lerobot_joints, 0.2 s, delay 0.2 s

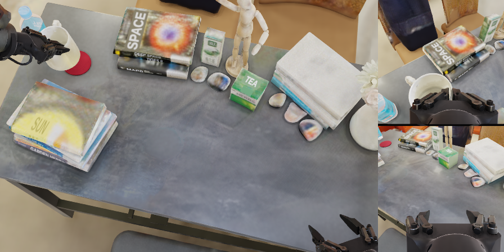R joints 40 -38 -97 137 55 -32 -17, 313 -284 210, 59 38 -72, 50 -86 -5, 75. L joints 129 30 -67 -75 -83 17 28, 608 389 209, 50 -36 -79, -58 -81 0, 8. Camera 118 -30 1077, 37 8 -92, 21 -98 0
{"right_j1.pos": 39.8, "right_j2.pos": -38.3, "right_j3.pos": -97.1, "right_j4.pos": 137.2, "right_j5.pos": 54.5, "right_j6.pos": -31.5, "right_j7.pos": -16.5, "right_grip.pos": 83, "left_j1.pos": 129.0, "left_j2.pos": 29.8, "left_j3.pos": -67.3, "left_j4.pos": -75.0, "left_j5.pos": -83.1, "left_j6.pos": 17.4, "left_j7.pos": 27.6, "left_grip.pos": 9}

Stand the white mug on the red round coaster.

{"right_j1.pos": 38.0, "right_j2.pos": -25.0, "right_j3.pos": -94.0, "right_j4.pos": 134.9, "right_j5.pos": 63.4, "right_j6.pos": -34.4, "right_j7.pos": -14.6, "right_grip.pos": 74, "left_j1.pos": 139.6, "left_j2.pos": 38.4, "left_j3.pos": -69.8, "left_j4.pos": -59.4, "left_j5.pos": -87.0, "left_j6.pos": 12.6, "left_j7.pos": 32.4, "left_grip.pos": 0}
